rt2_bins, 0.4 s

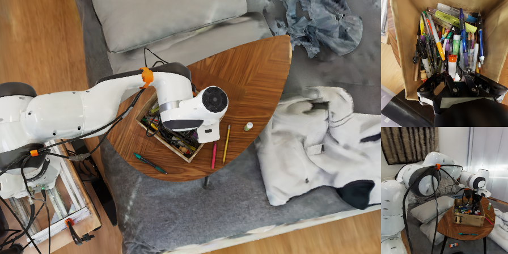R 576 -176 55, -13 7 -99, 88 46 -8, 27. Camera 455 -373 1290, 8 16 -98, 88 -48 0

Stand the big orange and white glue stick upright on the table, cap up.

0 128 128 128 128 128 128 171
